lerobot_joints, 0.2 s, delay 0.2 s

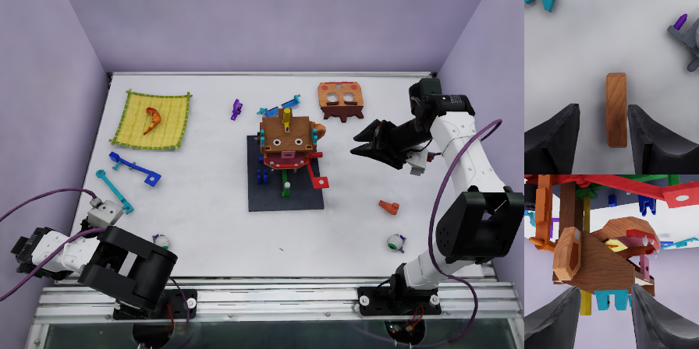R joints -2 92 85 -72 -29 109, 335 -204 204, 17 47 -86, -95 32 -1, 35. L joints 72 68 37 -67 48 105, 142 409 70, 67 -31 -68, -47 -88 -6, 35. Camera -164 54 954, 49 -2 -87, -2 -100 1
{"right_j1.pos": -2.3, "right_j2.pos": 91.7, "right_j3.pos": 85.2, "right_j4.pos": -72.4, "right_j5.pos": -28.8, "right_j6.pos": 108.8, "right_grip.pos": 42, "left_j1.pos": 71.9, "left_j2.pos": 67.6, "left_j3.pos": 36.8, "left_j4.pos": -66.6, "left_j5.pos": 47.7, "left_j6.pos": 105.3, "left_grip.pos": 43}

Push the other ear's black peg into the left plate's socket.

{"right_j1.pos": -2.3, "right_j2.pos": 91.9, "right_j3.pos": 85.2, "right_j4.pos": -72.4, "right_j5.pos": -28.8, "right_j6.pos": 108.8, "right_grip.pos": 43, "left_j1.pos": 68.8, "left_j2.pos": 68.6, "left_j3.pos": 30.8, "left_j4.pos": -56.3, "left_j5.pos": 47.8, "left_j6.pos": 100.3, "left_grip.pos": 42}
